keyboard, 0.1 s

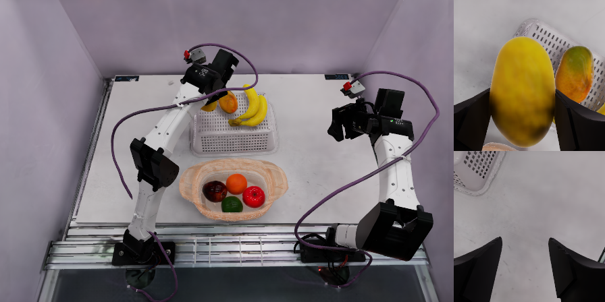R 339 741 516, -33 65 69, 90 1 43, 56. L -91 719 629, -33 68 66, 87 -5 49, 69. Camera 959, -2 86 50, 100 2 0

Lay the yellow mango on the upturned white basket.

R> d1 L> f7 s1 k1 x41
